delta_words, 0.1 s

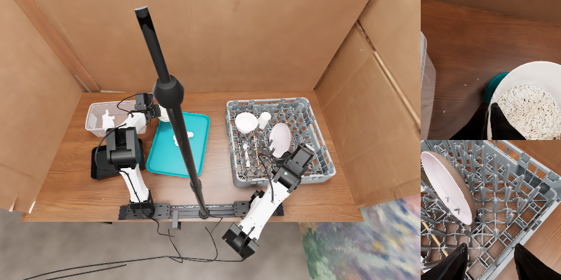R 366 779 327, 47 70 54, 75 0 -66, 39. L -292 898 677, 8 72 69, 98 -17 7, 6. Camera 1018, 1 88 48, 100 -1 0

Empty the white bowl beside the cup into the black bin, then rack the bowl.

R right 0 tipaway 0 open 1 L left 52 up 41 near 39 tipnear 2 tipleft 8 close 6
